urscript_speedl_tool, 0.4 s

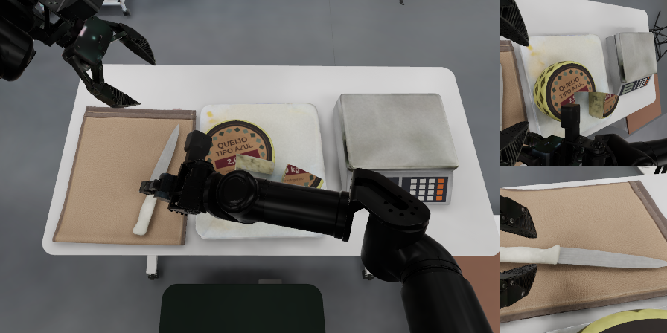R -230 799 244, -54 81 20, 81 57 -14, 37. L -191 565 395, 63 76 -13, -20 0 -98, 94. Camera 866, 1 93 37, 100 -1 0

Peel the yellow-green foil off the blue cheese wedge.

speedl(in_tool([-0.022, -0.002, -0.210, 0.00, 0.00, -0.03]), a=5) # right
rq_move(152) # right
speedl(in_tool([0.000, 0.000, 0.000, 0.00, 0.00, 0.00]), a=5) # left
rq_move(0) # left
